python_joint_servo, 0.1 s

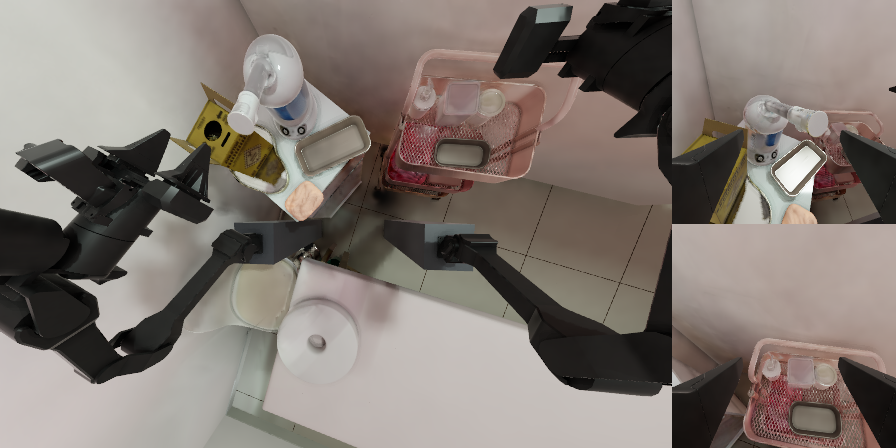R joints 0 69 75 -43 0 1, 354 -313 405, 80 -1 -60, -2 -100 -1, 86. L joints -26 35 63 -48 -1 -12, 196 218 458, 85 -40 -34, -35 -91 20, 86. Camera 91 -37 709, -4 11 -99, 0 -99 -11
right.servo_j([-0.002, 1.203, 1.307, -0.749, 0.003, 0.011])
right.gripper.move(0.086)
left.servo_j([-0.458, 0.610, 1.106, -0.839, -0.020, -0.213])
left.gripper.move(0.086)

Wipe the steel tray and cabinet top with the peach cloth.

left.servo_j([-0.645, 0.643, 0.878, -0.762, -0.062, -0.216])
